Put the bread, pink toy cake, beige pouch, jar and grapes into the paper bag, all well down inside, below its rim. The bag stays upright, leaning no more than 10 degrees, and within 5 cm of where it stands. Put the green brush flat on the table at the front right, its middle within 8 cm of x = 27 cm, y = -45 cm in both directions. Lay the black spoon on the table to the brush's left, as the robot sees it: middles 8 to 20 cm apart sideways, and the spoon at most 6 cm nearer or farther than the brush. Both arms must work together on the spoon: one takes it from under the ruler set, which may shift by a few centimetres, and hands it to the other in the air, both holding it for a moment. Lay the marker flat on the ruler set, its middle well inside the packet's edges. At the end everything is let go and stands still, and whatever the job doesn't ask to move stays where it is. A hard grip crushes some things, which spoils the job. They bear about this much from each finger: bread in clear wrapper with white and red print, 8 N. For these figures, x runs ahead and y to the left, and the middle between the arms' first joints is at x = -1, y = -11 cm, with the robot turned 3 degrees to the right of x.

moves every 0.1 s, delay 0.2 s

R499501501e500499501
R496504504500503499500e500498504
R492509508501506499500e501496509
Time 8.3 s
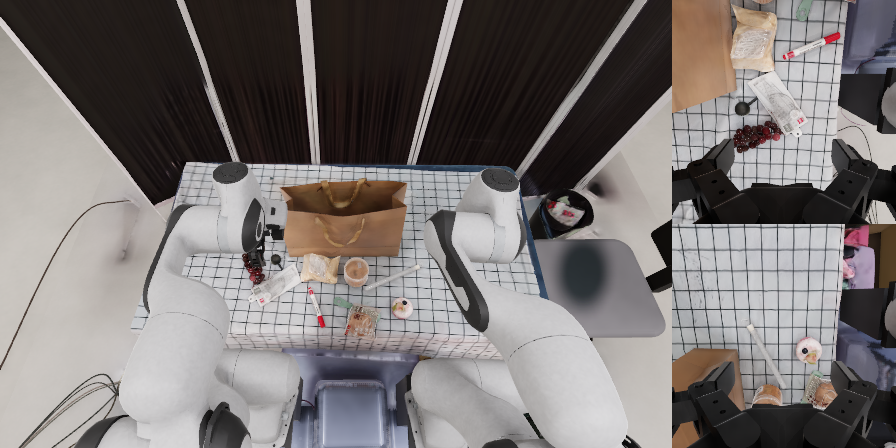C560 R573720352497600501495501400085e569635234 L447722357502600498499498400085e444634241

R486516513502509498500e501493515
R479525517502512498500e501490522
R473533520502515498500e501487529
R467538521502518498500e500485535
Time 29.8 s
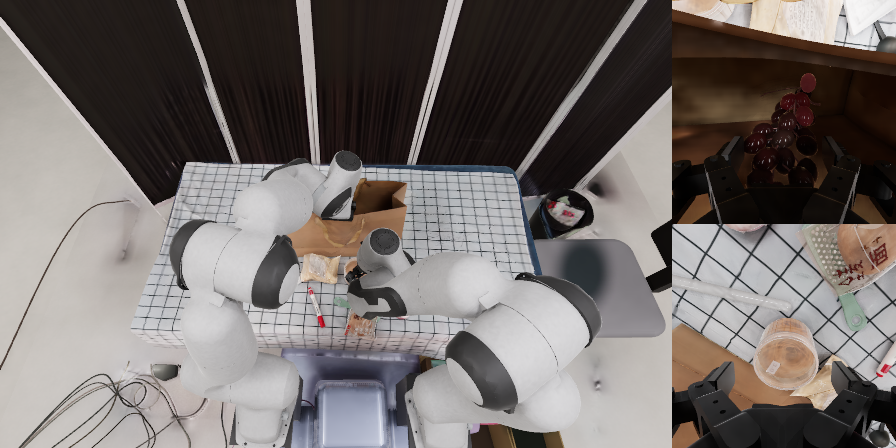C560 R519766361492598520419505441085e562627277 L491758406484598510401484497068e456635310

hold
hold
hold
hold
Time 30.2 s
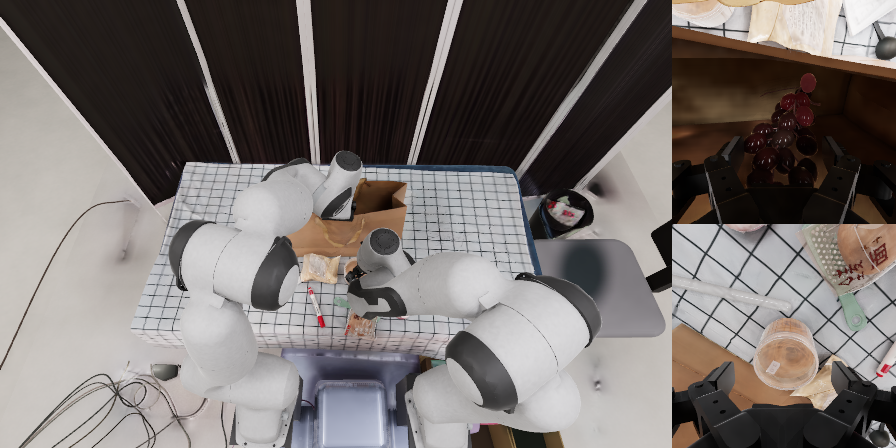C560 R519766361492598520419505441085e562627277 L491758406484598510401484497068e456634309

L500500500500500500517
L500500500500500500517
L500500500500500500517
L500500500500500500511
hold
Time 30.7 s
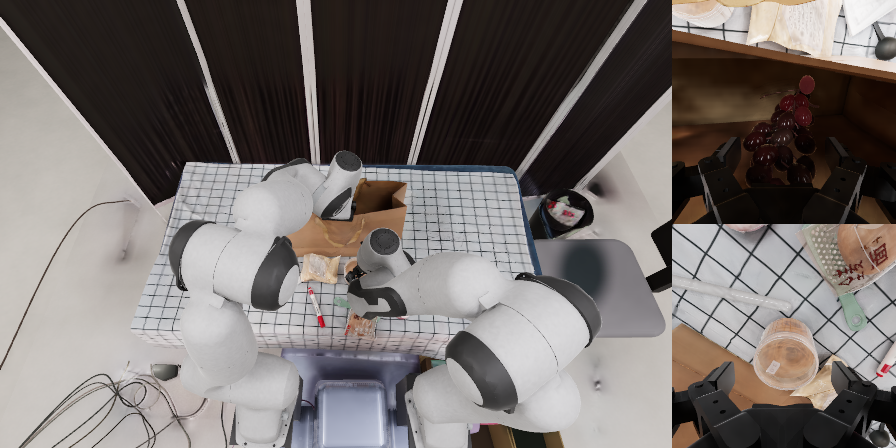C560 R519766361492598520419505441085e562627277 L491758406484598510401484497083e456634309

hold
hold
hold
hold
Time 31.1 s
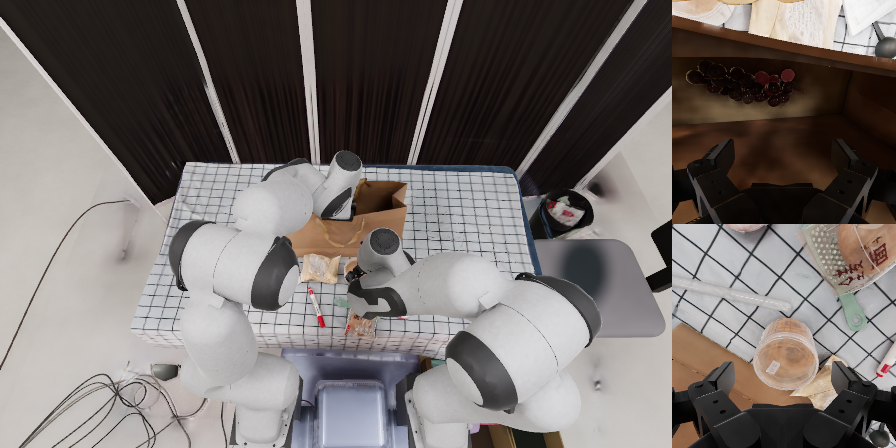C560 R519766361492598520419505441085e562627277 L491758406484598510401484497085e456634309

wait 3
R500513500497500498500 L500489500
R501526499495500496500 L500478500
R501539500492500495500 L500464499
R499548500491501494500 L500454498
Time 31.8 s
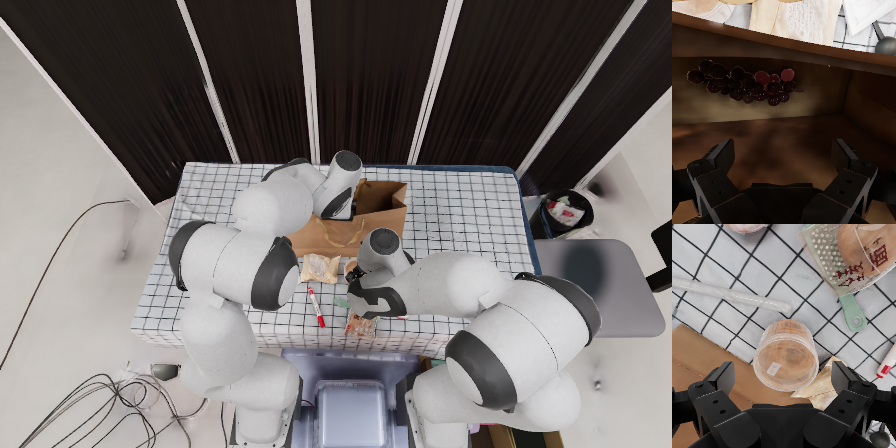C560 R519767361493598519420506440085e562627280 L491756406484598511401484497085e456634308

R497549501490502495500 L502451497
R492540506492502496500 L504449497497501499500
R489531511494502498500 L505449496497502499500
R488522515497501498500 L506453496496502498500
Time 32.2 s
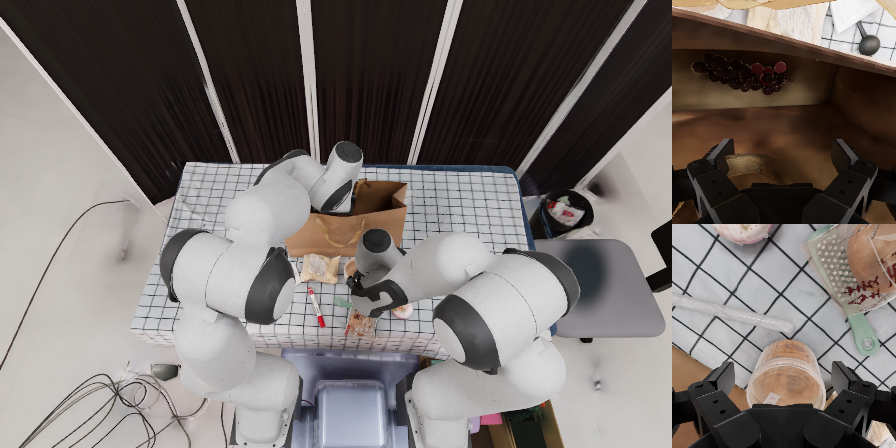C560 R520778360498599511420505440085e560630290 L490745407482598513402483495085e455632303

R489514515 L506454496496502498500
R490509512 L506457497495503498500
R491506509 L507462497495503498500
R492504507 L507468497495503498500
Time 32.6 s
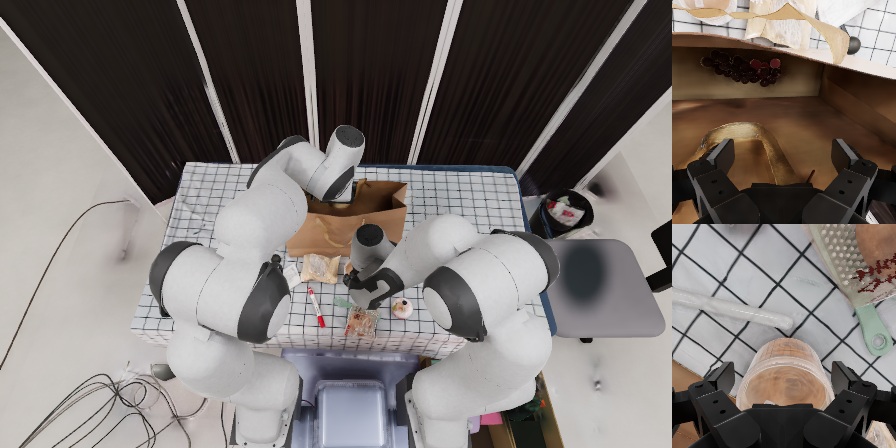C560 R518784363499600507420503440085e559633301 L490731407482597514402482494085e454629296

R494503505 L508479497496503497500
R494503505 L508483497495503497500
R494503505 L508486497495503497500
R494503505 L508486497495503498500
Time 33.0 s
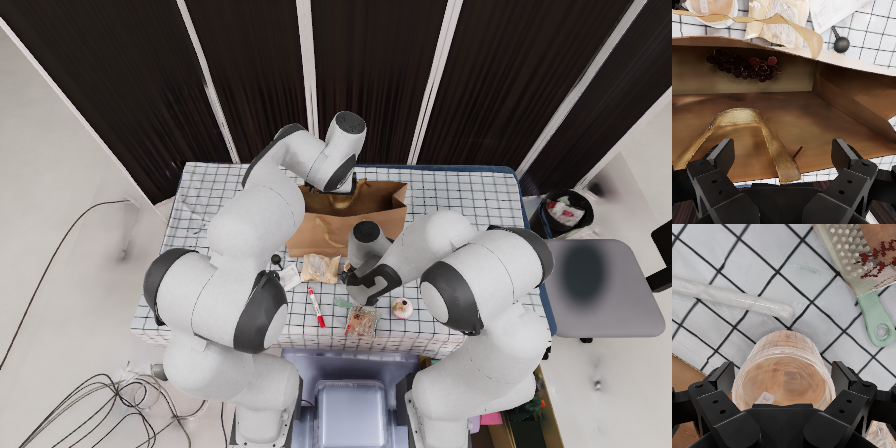C560 R516784366499600506420503440085e558634303 L489721407482597514402482494085e453628293

R495503504 L508486498495503498500
R495503504 L508487497496503498500
R495503504 L508487497496503497500
R495503504 L507488497496503497500
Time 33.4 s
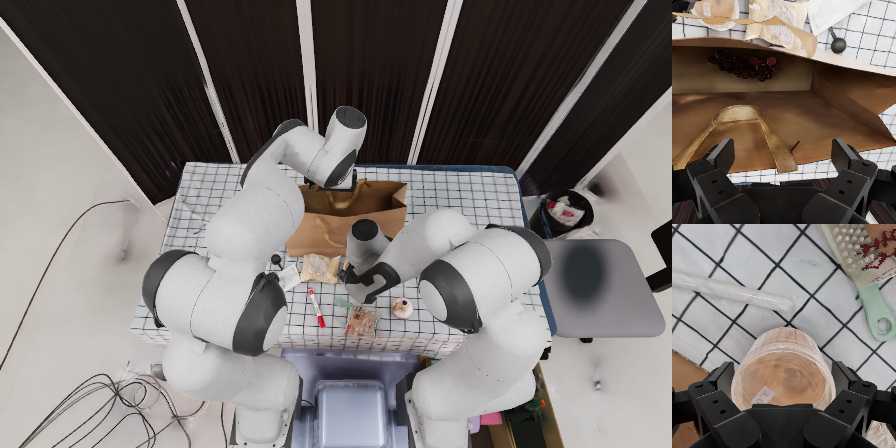C560 R515784367499600506420503440085e558635304 L489718407481597514402482494085e453628292

R495503504 L507489496495503497500
R496503503 L507492497495503498500
R497503502 L507494497495503498500
R498503501 L507497497495503497500
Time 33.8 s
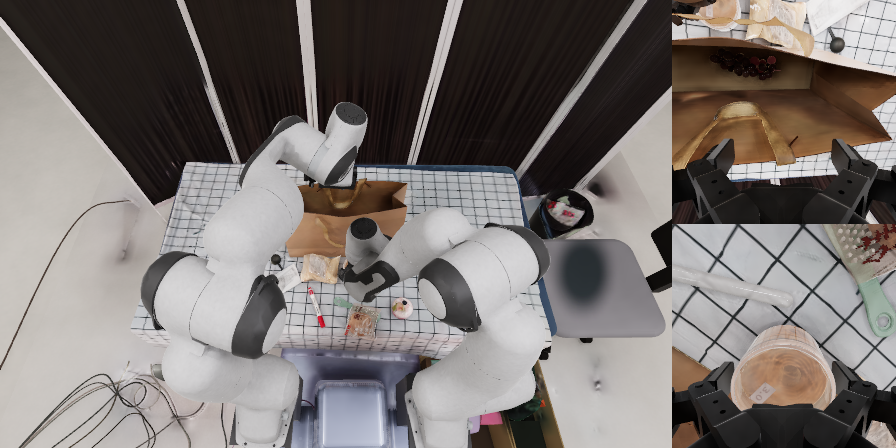C560 R514784368499600506420503440085e558635305 L490715407482597514402482494085e453628291

R498503500 L507498497495503497500
R498503500 L507498497495503497500
R498502500 L507498497496503498500
L506498499497503498500
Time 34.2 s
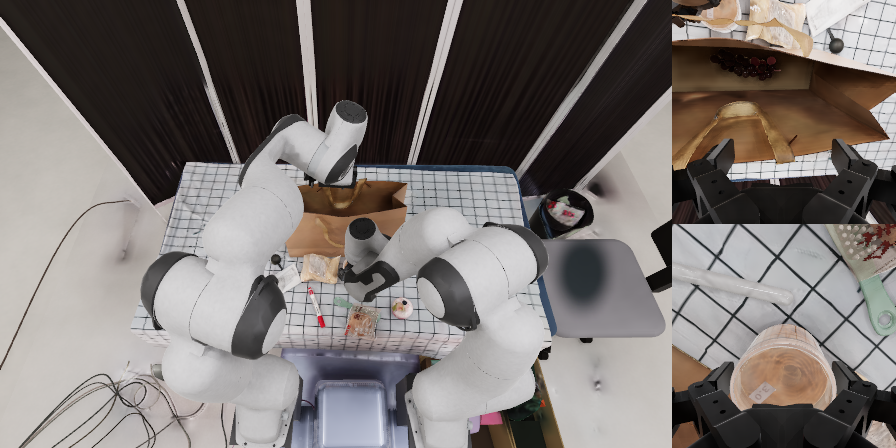C560 R514785368500600507420504440085e557635305 L490715406482598513402483495085e453628291

L504499501498502499500
L502501502
L500502503
L500503503
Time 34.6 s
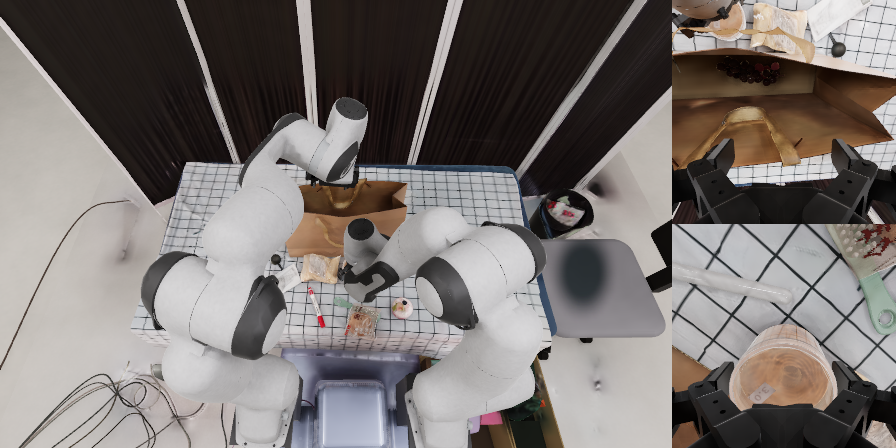C560 R514785368500600507420504441085e557636306 L491714405484598511401484498085e453628291

L500503502
L500501501
hold
hold
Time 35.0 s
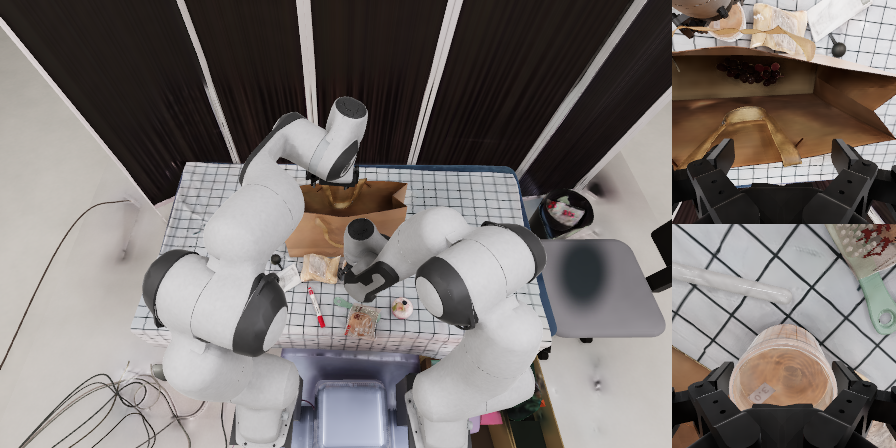C560 R514785368500600507420504441085e557636306 L491714406484598510401484498085e453628292

hold
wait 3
R500500499500500500460
R500500499500500500460
R500500499500500500460
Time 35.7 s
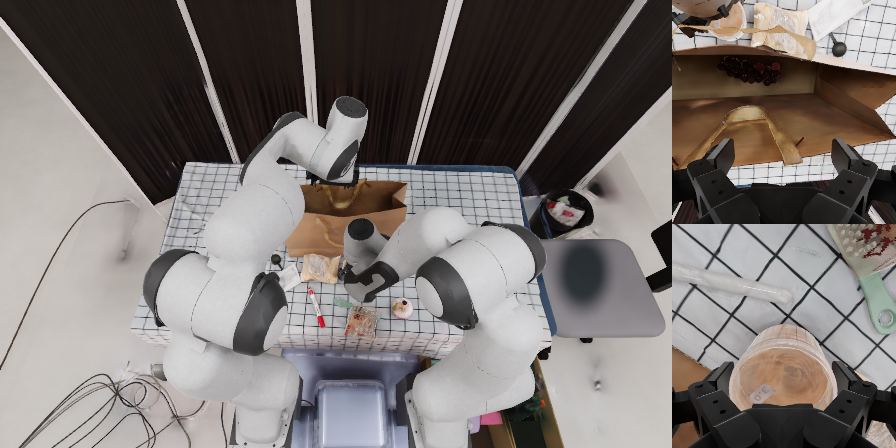C560 R514785368500600507420504441083e557636306 L491714406484598510401484498085e453628292

R501500499500500500460
R501500499500500500460
hold
hold
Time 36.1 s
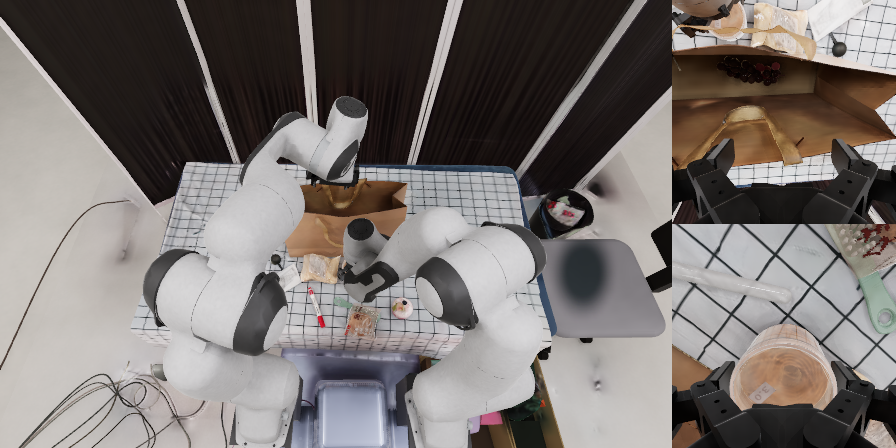C560 R513785368500600507420504440083e557636306 L491714406484598510401484498085e453628292

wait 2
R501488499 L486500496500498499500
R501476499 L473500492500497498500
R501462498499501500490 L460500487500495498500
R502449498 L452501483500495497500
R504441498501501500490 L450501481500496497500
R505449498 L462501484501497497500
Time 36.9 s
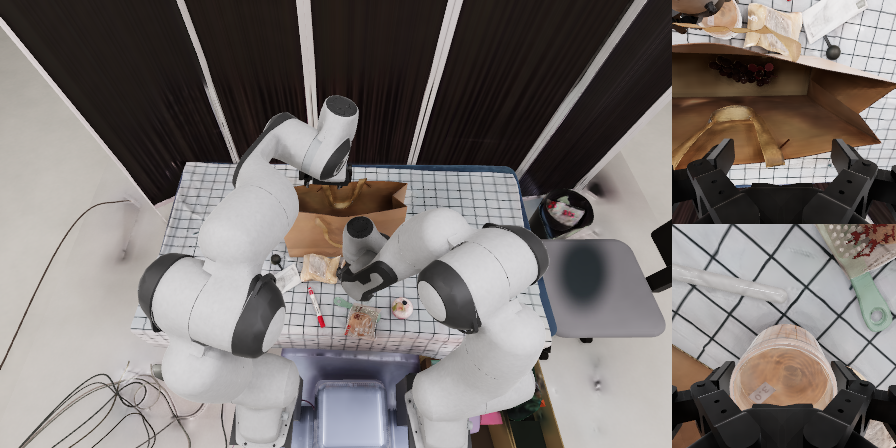C560 R512781368500600505419503441083e558634301 L483714405484598508401485493085e452628289

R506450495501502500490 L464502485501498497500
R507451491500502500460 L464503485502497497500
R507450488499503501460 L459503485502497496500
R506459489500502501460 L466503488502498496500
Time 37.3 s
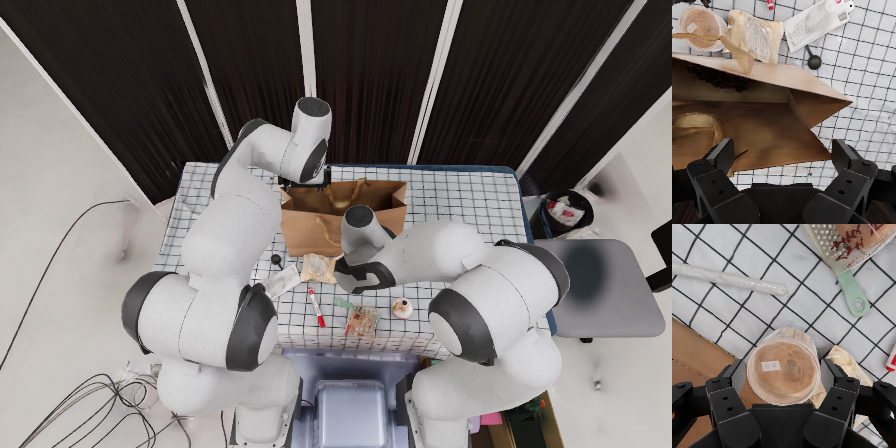C560 R512768368500600507418504443063e559630291 L471713402485599506402485488085e450627284

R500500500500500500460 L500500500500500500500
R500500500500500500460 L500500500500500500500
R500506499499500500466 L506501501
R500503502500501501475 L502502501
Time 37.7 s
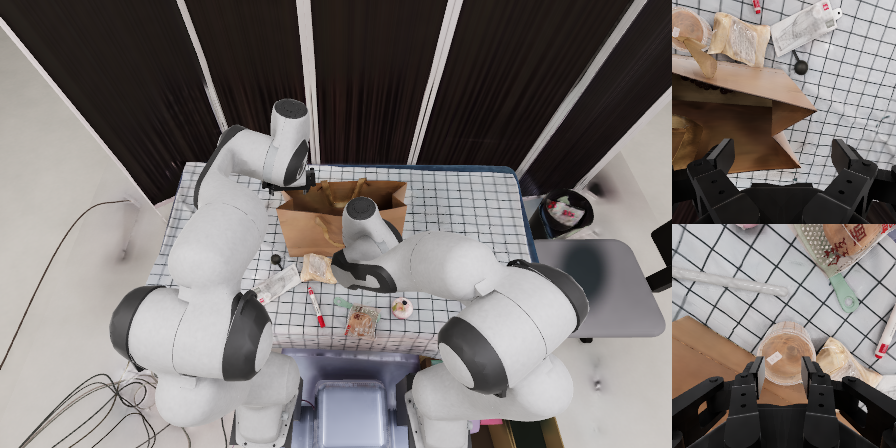C560 R513760368501600507417505445029e560628282 L462713399486599505402487485085e448626280

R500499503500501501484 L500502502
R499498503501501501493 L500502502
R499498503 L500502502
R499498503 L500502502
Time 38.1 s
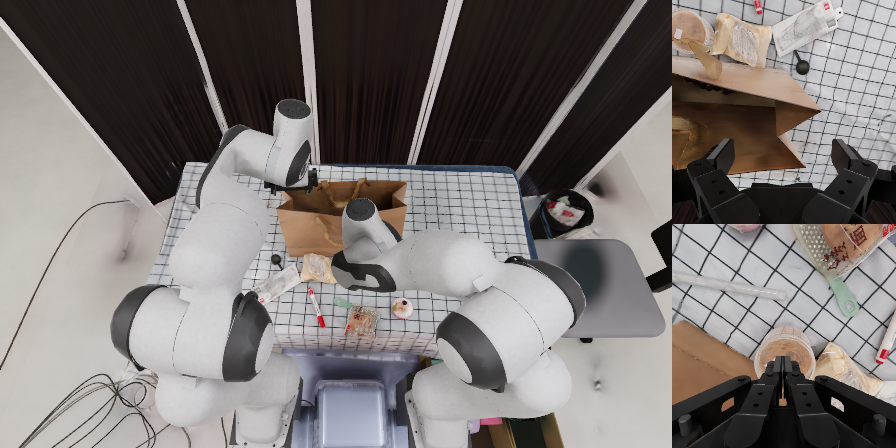C560 R513761367501600506417504445001e560628283 L463713399486599506402487486085e448626280

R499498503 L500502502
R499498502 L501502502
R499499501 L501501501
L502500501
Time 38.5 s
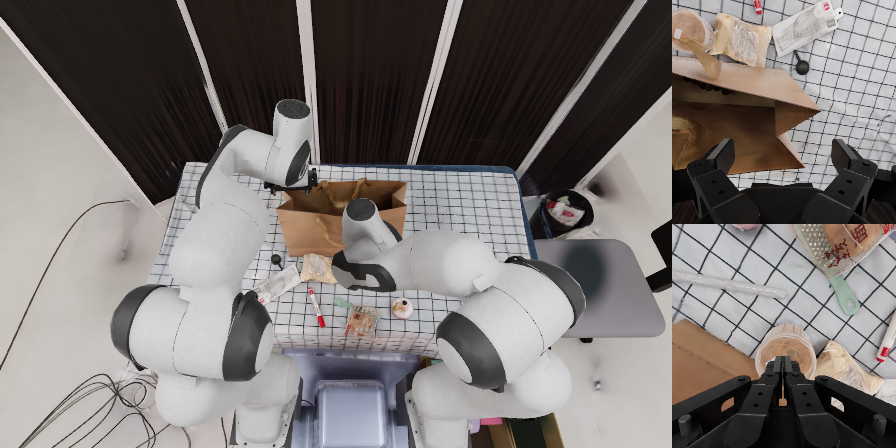C560 R513761368501600507416504445001e560628283 L463713399486599505402487486085e448627280

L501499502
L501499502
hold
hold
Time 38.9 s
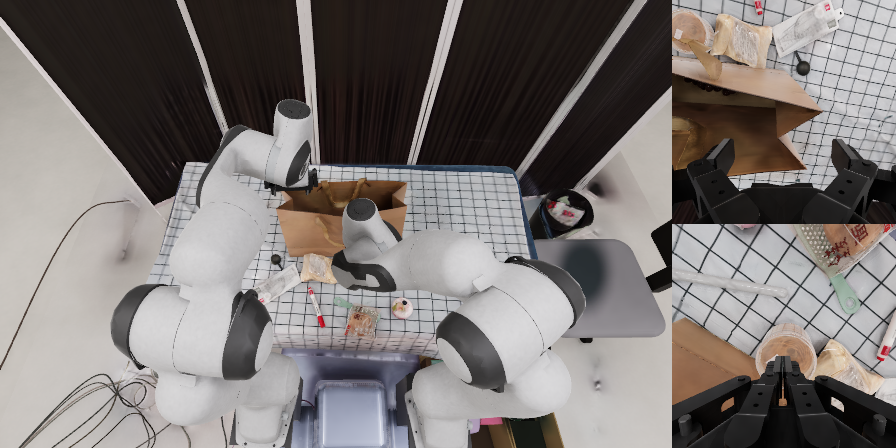C560 R513761368501600507416505445001e560628283 L463714399486599505402487486085e448627281

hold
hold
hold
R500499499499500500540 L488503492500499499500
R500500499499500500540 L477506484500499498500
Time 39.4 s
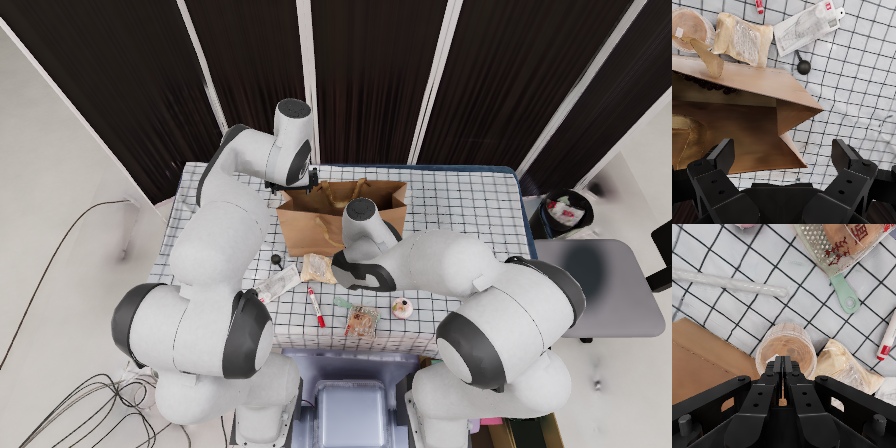C560 R513761368501600507416504445001e560628283 L464713400486599505402487485085e448627281

R500500500500499500540 L467509475499499497500
R500500499500499500540 L461511467499499496500
R500500499500499500540 L460510462500500494500
R500500499500499500540 L470507467501501494500
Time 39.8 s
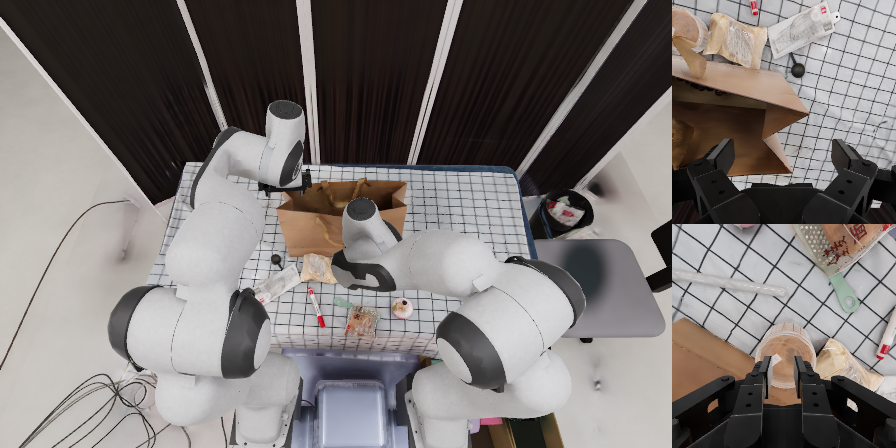C560 R513761368500600507416504446029e560628283 L456716397486599502403487482085e447626279

R501504499500499500540 L471508467502502494500
R502508499501498500539 L471509467503502494500
R503512498501498500530 L468512466503501494500
R503513498502498500522 L474510471503501494500
